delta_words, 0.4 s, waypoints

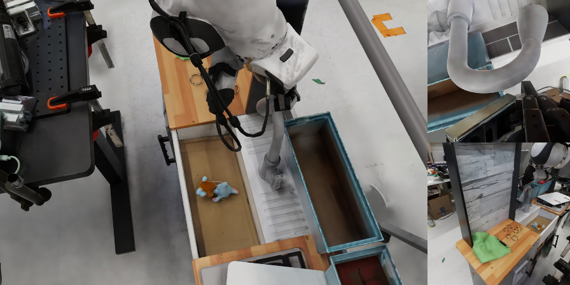R 148 579 394, 43 90 8, 7 -12 99, 0. Camera 941, -1 89 45, 100 1 0

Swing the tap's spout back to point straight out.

R left 49 down 3 near 5 tipnear 3 ccw 7 tipleft 2
